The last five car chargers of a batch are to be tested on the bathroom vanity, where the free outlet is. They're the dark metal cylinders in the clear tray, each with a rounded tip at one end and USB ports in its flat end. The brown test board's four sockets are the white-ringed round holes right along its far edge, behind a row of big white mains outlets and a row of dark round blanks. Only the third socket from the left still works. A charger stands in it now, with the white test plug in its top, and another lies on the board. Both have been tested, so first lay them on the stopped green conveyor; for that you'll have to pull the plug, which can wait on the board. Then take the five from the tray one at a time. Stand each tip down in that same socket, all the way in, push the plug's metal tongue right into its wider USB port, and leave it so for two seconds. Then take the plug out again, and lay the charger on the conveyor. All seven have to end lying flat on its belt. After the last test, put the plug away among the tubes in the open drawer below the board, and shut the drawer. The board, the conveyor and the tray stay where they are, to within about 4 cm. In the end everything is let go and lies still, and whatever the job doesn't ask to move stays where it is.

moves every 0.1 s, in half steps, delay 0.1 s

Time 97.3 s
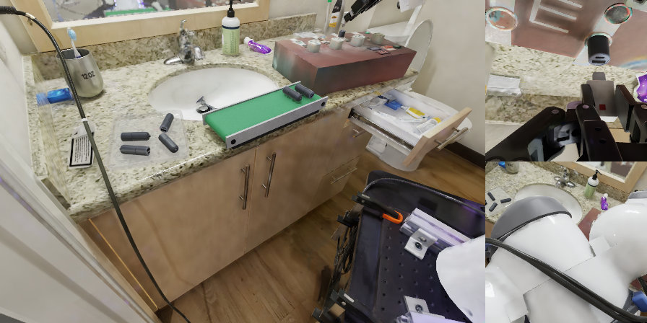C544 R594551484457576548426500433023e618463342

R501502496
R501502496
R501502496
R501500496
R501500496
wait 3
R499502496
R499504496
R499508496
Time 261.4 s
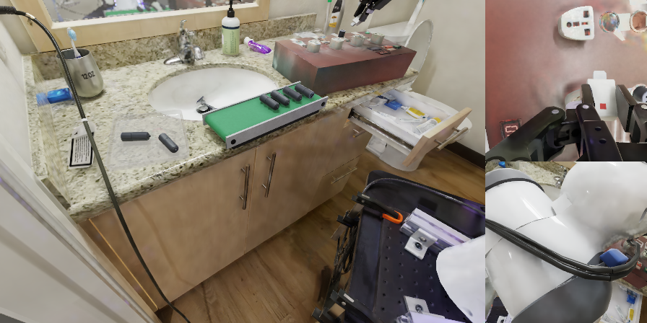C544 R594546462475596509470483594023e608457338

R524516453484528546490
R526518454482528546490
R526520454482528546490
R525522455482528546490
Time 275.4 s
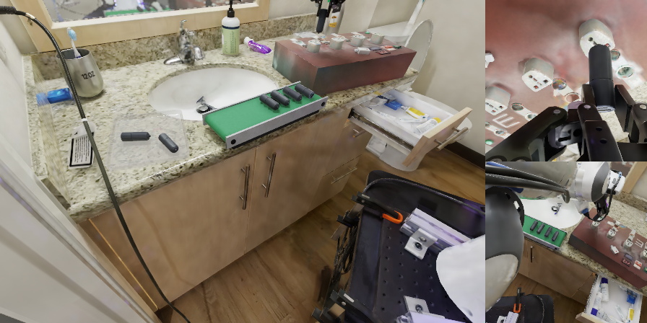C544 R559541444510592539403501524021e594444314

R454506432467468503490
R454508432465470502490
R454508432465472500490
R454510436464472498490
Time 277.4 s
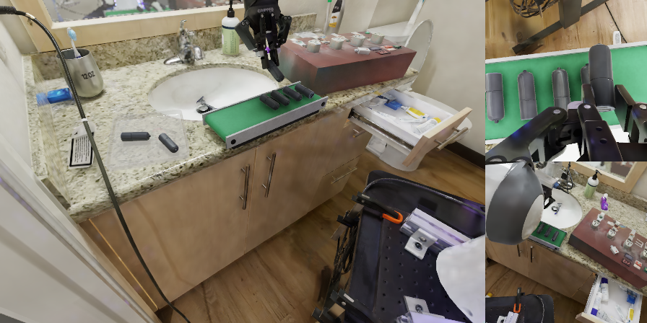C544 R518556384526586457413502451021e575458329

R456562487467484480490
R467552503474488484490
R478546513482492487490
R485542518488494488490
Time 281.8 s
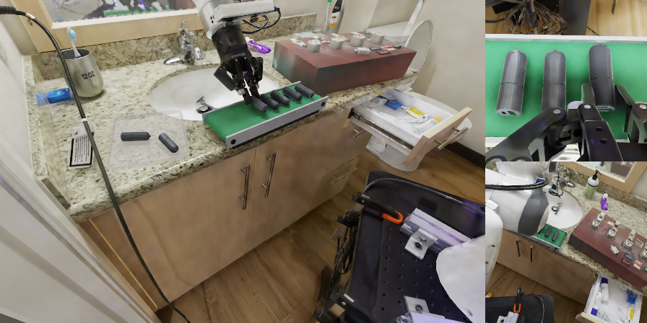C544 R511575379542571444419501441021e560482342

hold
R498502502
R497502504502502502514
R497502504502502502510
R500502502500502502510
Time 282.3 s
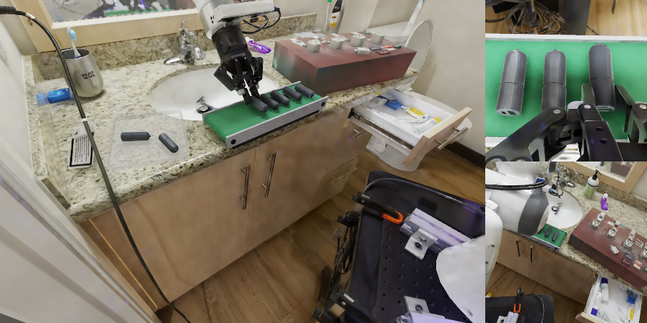C544 R511575379542571444419501441024e560482342

hold
hold
hold
R496500497
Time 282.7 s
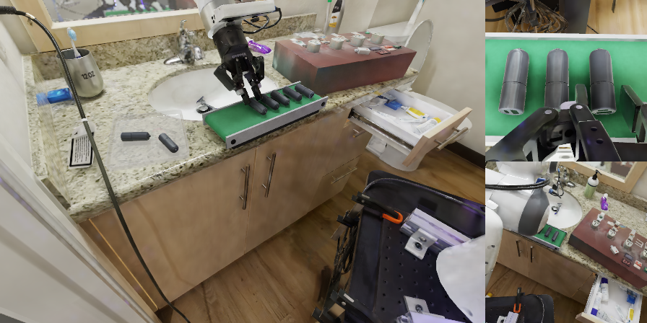C544 R511575380541572444419501441031e560482342

R496500497
R496500497
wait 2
R490484511
R484468522
R470452522504498503500
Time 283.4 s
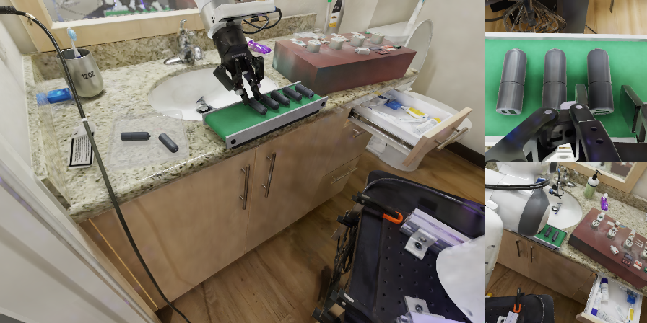C544 R510574380541572443419500442031e560482342

R461440518507498505500
R444448495511496508519
R435456475516494511519
R426470458520494513517
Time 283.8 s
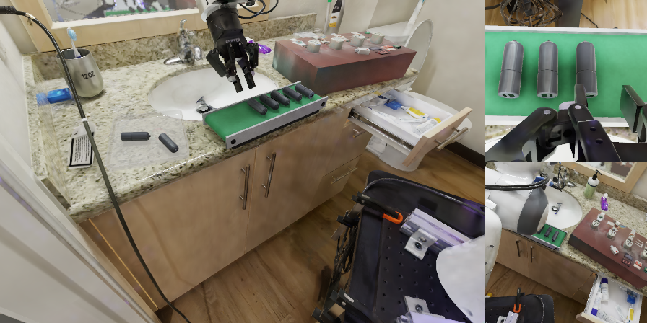C544 R505568382537576447419498441038e560480340

R425482447524494514508
R433492440524496514500
R439498437524496514500
R445502438524496514500
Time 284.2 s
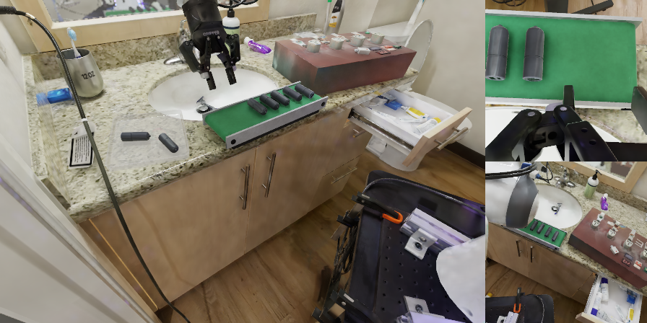C544 R491565376530585457421498439051e560473334

R447504439524496514500
R445506438526496516500
R445508438526494516500
R445510438526494516500
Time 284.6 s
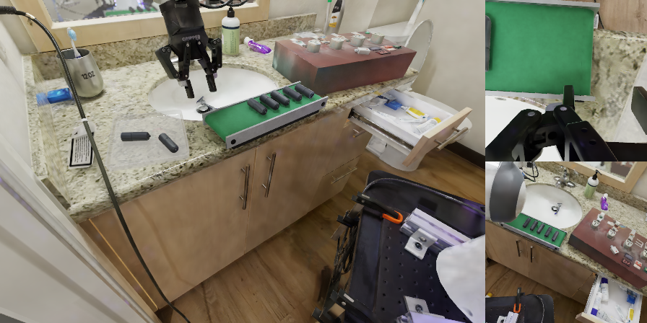C544 R480566367522592468422498438051e561465327

R447512439526494514500
R468508458519496509500
R473512467519494507500
R474512475519494507500
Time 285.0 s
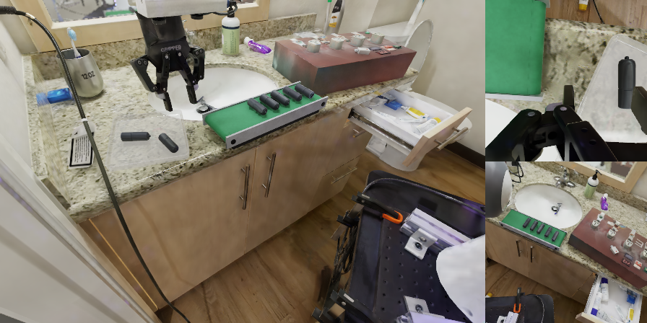C544 R472568358514596477423497437051e561460320

R471514477519494507500
R479510482515494505500
R482512485515494505500
R485512492514496504500
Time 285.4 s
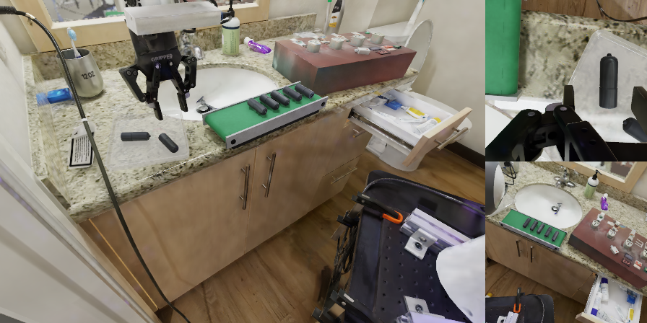C544 R467570354510598484423497436051e561458317

R487514492514496502500
R489512492512496502500
R489512492512494502500
R487510494512494502500
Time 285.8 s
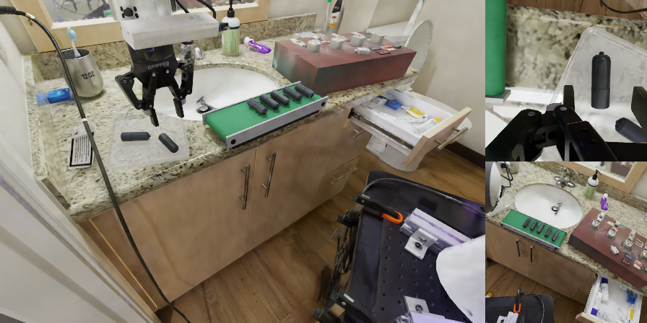C544 R466572352507599487423497436051e561458316

R487510494512494502500
R489508494510496502500
R492504497508496499500
R496500501509496497500
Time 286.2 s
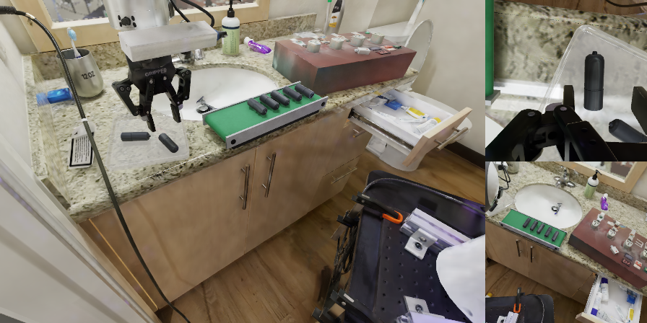C544 R464574351505599490424497436051e561457315

R495496503509496497500
R495496503507496497500
R495496503506496499500
R495498503504496499500
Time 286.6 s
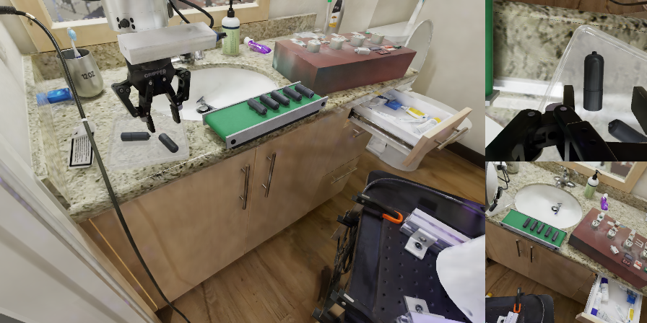C544 R464574351505600492424498435051e561457315

R497498504
hold
hold
hold
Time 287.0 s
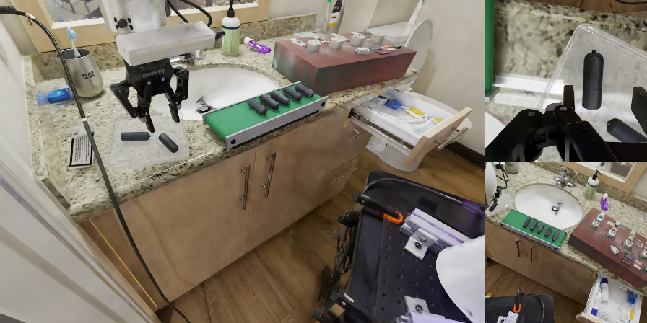C544 R464574351506600493425500434051e561457314

hold
hold
hold
hold
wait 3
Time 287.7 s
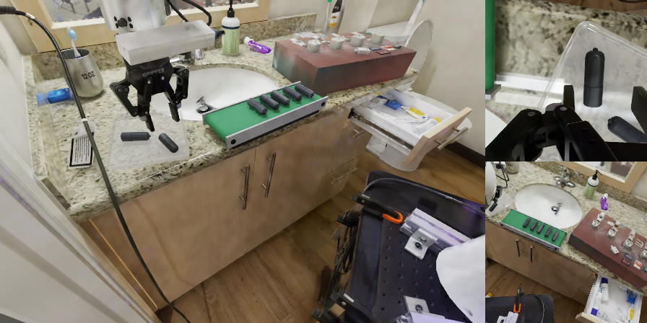C544 R464574351505600494425500434051e561457314

hold
R502522498500500500484
R503538496500498498483
R503542496500498500486
R503548496500498500495
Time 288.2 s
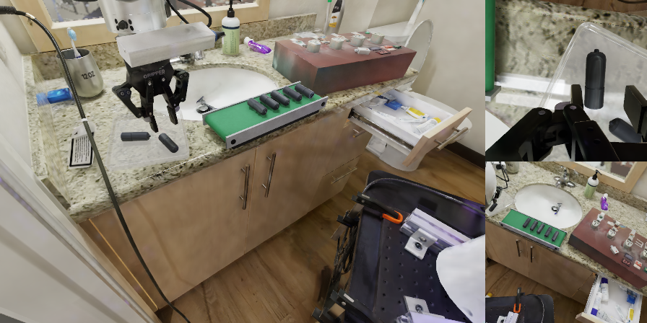C544 R464576351507600494425501434033e560458314

R500546498
R500542498
R500534498
R500530498
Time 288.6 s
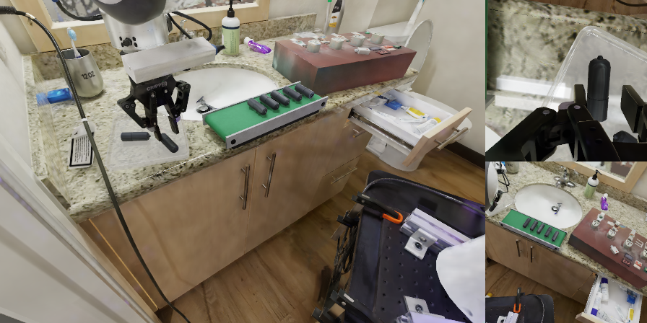C544 R464580350507600493425501434034e559459315

R500528498
R500528498
R500530498
R500530498
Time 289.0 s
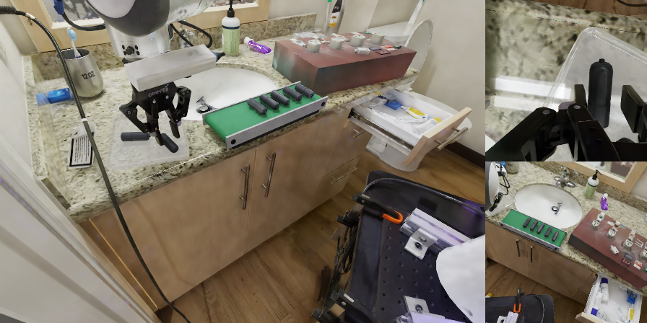C544 R464583350507600493425501433034e558460316

R500524498
R500518500
R500514500
R500510500
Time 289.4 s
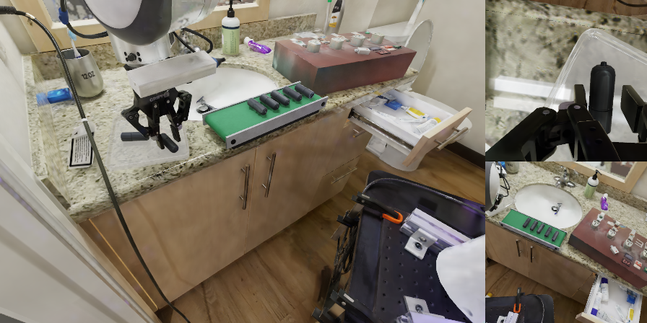C544 R464585350507600493426501433034e557461316

R500510500
R500510498
R500510498
R500508498
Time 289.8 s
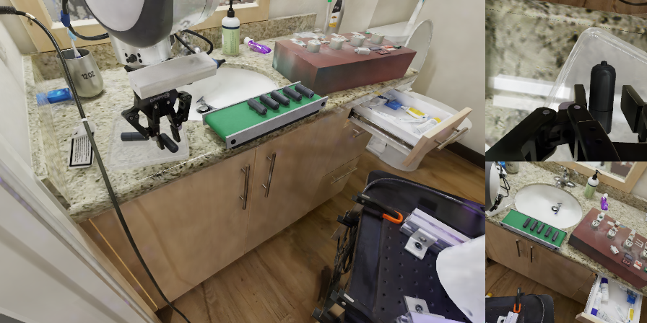C544 R464586350506600494426500433034e557461316

R500504500
hold
hold
hold
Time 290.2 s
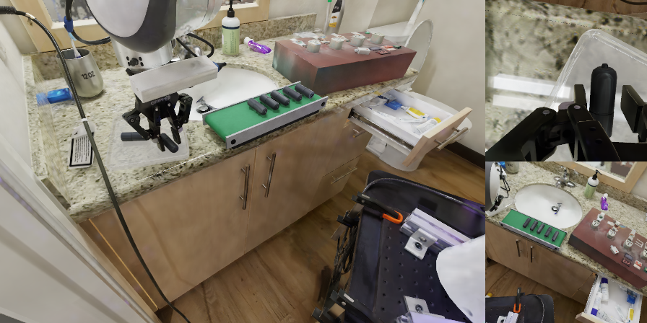C544 R464587350506600494426500433034e557461316

R500498500500500500466
R500498500500500500466
R500498500500500500468
R500498500500500500478
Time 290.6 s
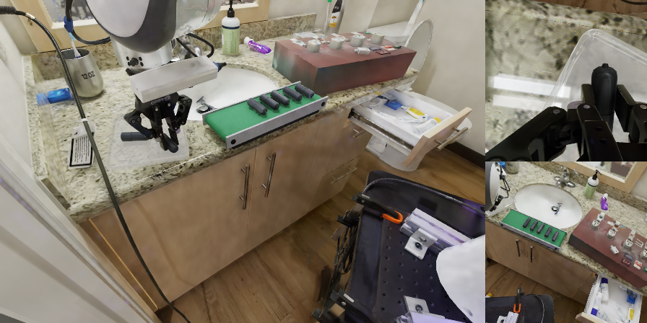C544 R464587350506600494425500433022e557461316

R500498500500500500479
R500498500500500500479
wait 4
R502480502500502500490
R504460503502504500490
R519444517507516505490
R538432528513528506490
R561434538519538509490
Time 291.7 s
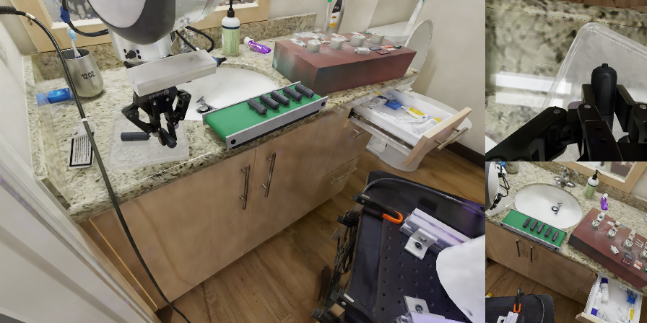C544 R464583352504600496422500437021e559459315

R576440543522542512490
R586450544524544512490
R590458543524546512490
R591462541523546510490
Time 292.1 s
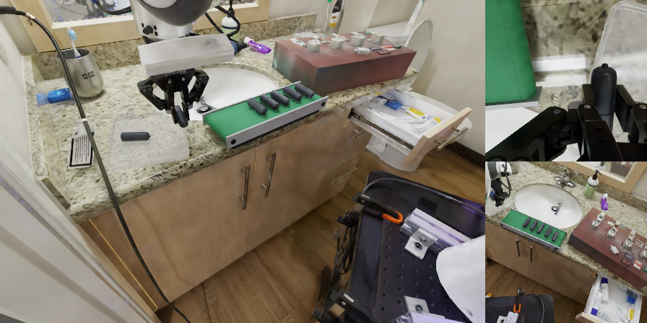C544 R472575361499600507411502455021e566452311

R589466541521548509490
R587468540521548507490
R586468542519548505490
R584470542518550503490
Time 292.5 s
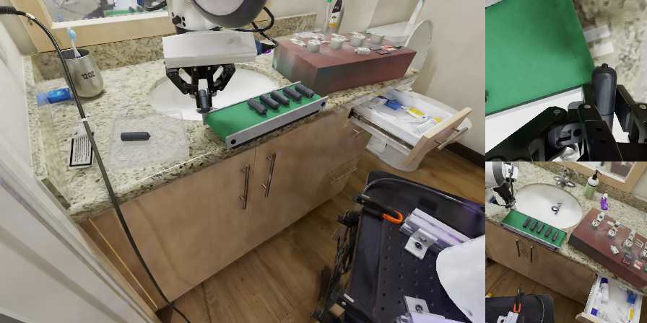C544 R484571369498598519402502479021e574447306

R582470542516550503490
R580472543516550503490
R580474545514550502490
R582474546510552500490
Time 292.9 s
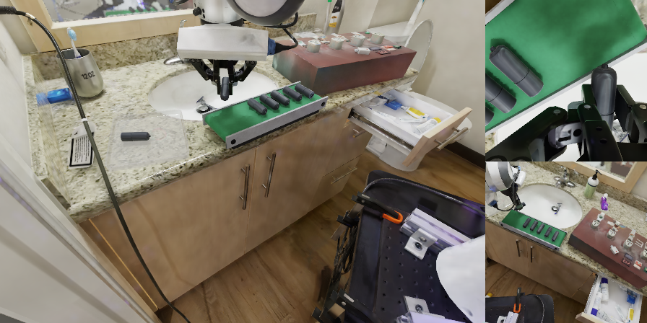C544 R495567378502596528400501506021e578444304

R584474546509552497490
R586474546505554497490
R586474546503554496490
R583474548501554496490
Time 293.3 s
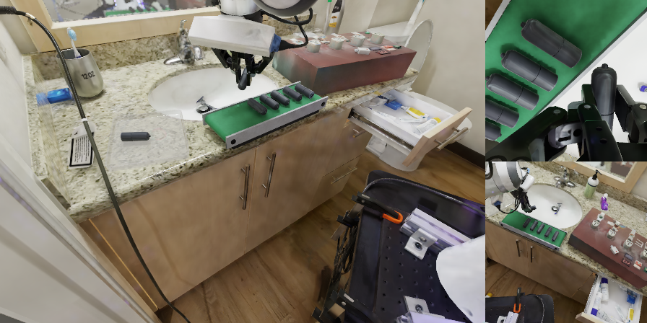C544 R506565386509595531405499532021e581443304

R583474552499554496490
R580474554496554497490
R579474553494554499490
R575478553491556505490
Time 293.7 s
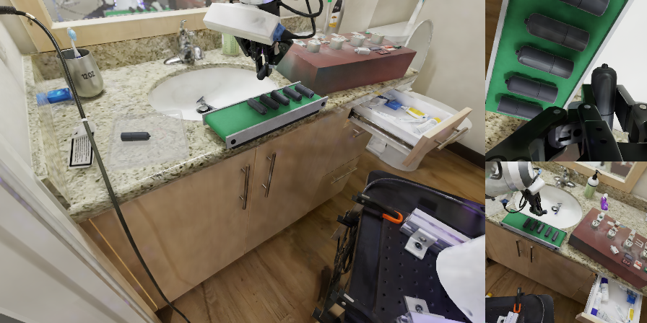C544 R518562394518594528417498556021e583443305

R573480550489556506490
R571482550487554508490
R569484552486554510490
R566486553486552512490
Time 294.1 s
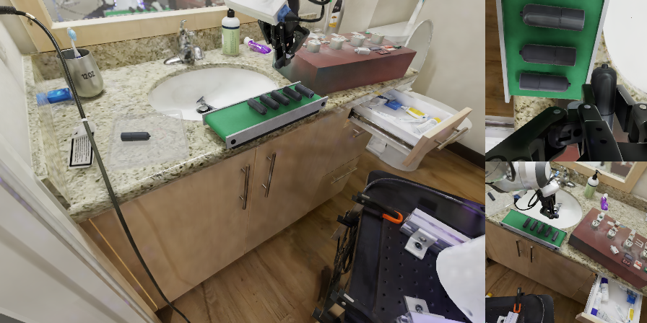C544 R530559403520596521436497577021e585443307

R564490553484552514490
R564492553485552516490
R562494555485550518490
R562494555487550520490
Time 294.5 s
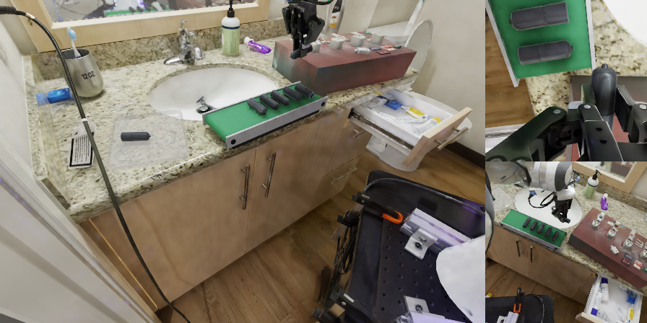C544 R542556411516598512459496591021e587444310

R560494554486548522490
R560496554488548526490
R558496556488546526490
R554500553490544527490
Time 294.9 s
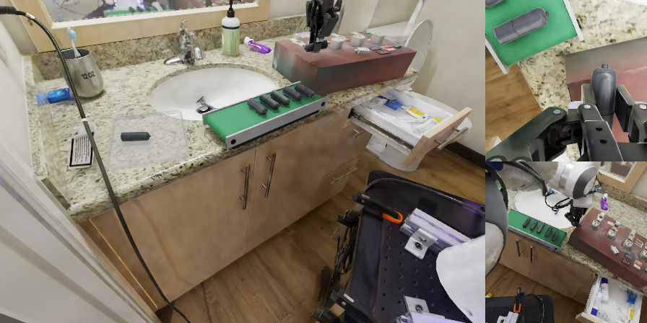C544 R553555420507600506484496599021e589444313

R547504550490538525490
R530506537491528521490
R516512529493518515490
R506518523494512513490
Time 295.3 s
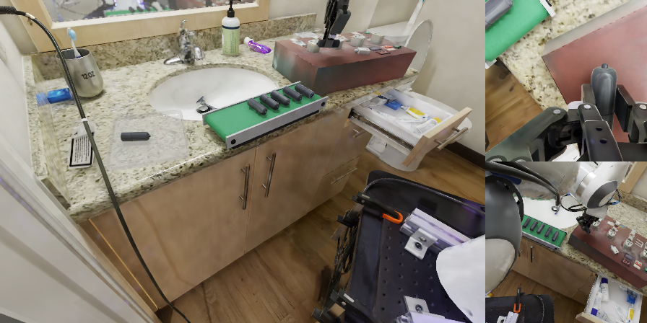C544 R562555427497600503505497600021e591445316

R497522516494506509490
R493526515495502507490
R492528513497500506490
R490526513499498506490
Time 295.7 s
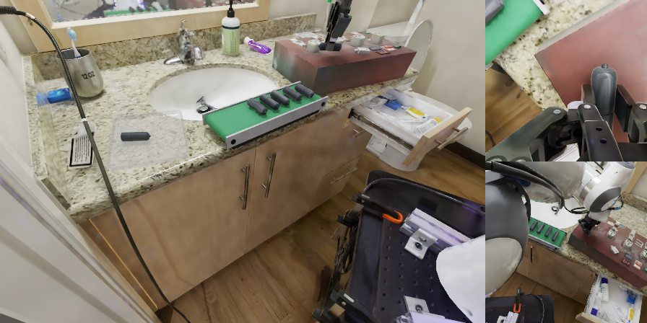C544 R564558427494600501510499599021e590446319

R490522513499498506490
R490522511499498506490
R491522509499496506490
R491522509499496506490
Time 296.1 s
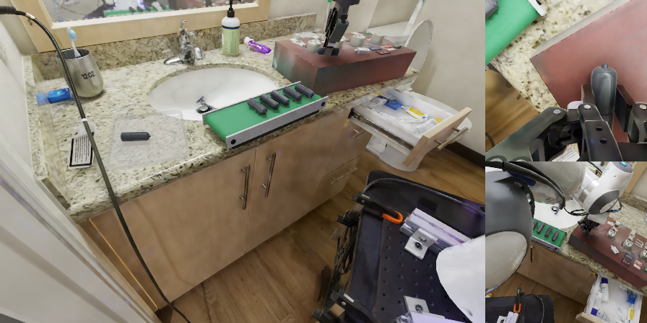C544 R563561428495600501511500599021e589447320

R491516509499496506490
R491512507499496506490
R491506507499496508490
R489504506499496508490
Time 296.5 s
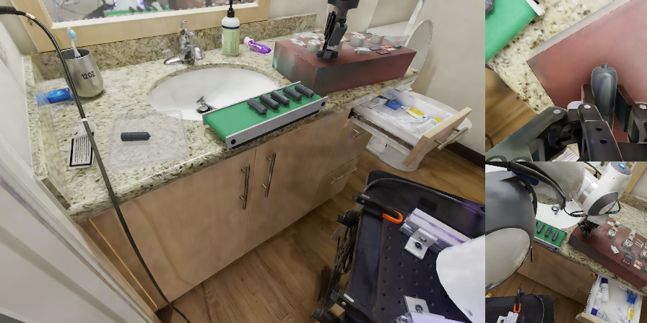C544 R563563428495600501511500599021e589448321

R491504507499496508490
R491504507499496506490
R495504507
R495502507
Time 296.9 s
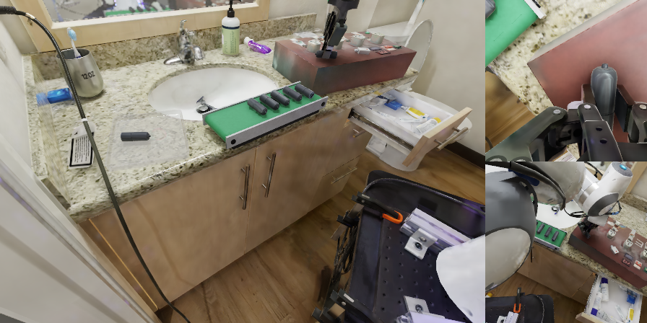C544 R563563428493600501510500599021e589448321

R495502505
R495500503
hold
hold
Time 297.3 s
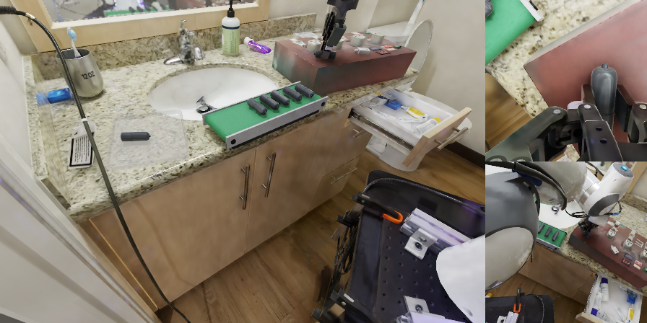C544 R562564429492600500509500600021e589448322

hold
hold
hold
R500500498500500500519
R500500498500500500519
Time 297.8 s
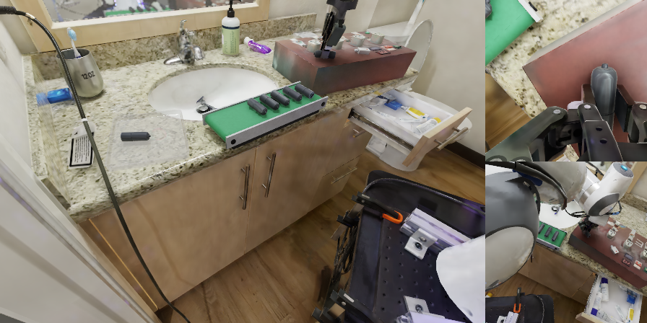C544 R562564429492600501509500600021e589449322

R500500498500500500519
R500500498500500500512
hold
hold
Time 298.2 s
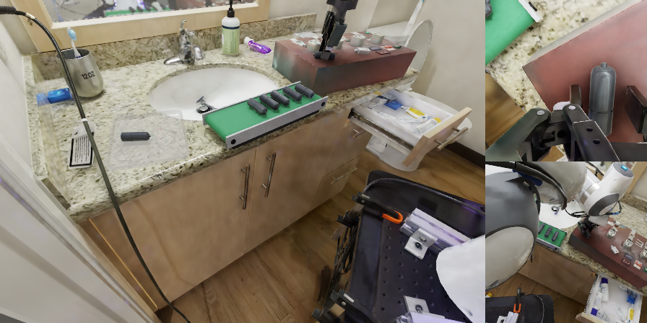C544 R562564429492600501509500600040e589448322

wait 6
R503480496
R505460497
R505438497501500506500
R507424495500500512500
R511414492500500526500
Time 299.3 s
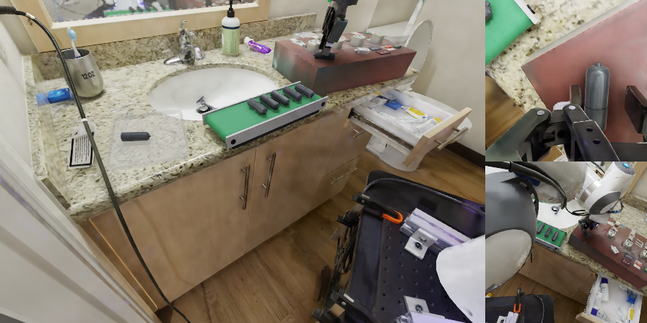C544 R562560430490600502509499600040e590448321

R514412488500498538500
R529424486501498547500
R541438482500498549500
R546478477502498549500
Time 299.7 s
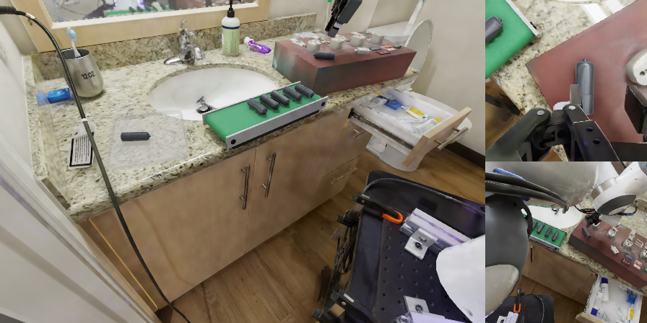C544 R564548432472596504510499600040e595445317

R547512475502496551500
R534544475502496551500
R526560478502496549500
R512566486501496545500
